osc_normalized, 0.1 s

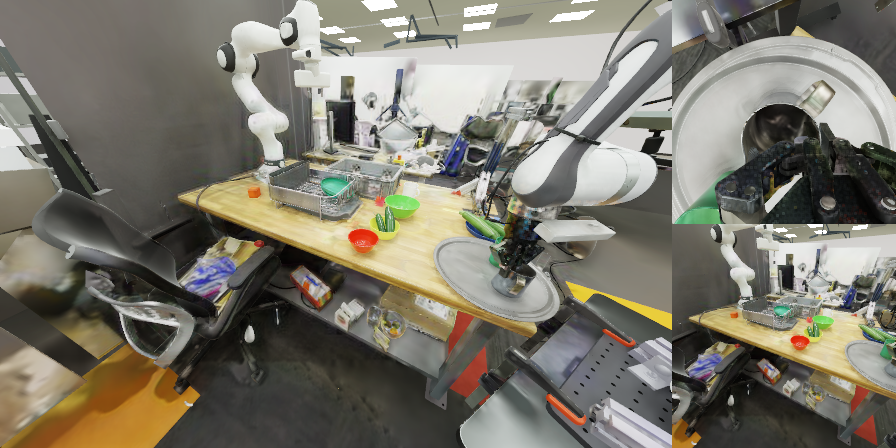R 323 -70 77, -17 6 -98, 37 93 -1, 5. Camera 200 522 468, 75 -39 -54, -45 -89 2

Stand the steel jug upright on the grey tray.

[0.000, 0.000, -0.012, -0.003, 0.013, -0.004, 0.34]
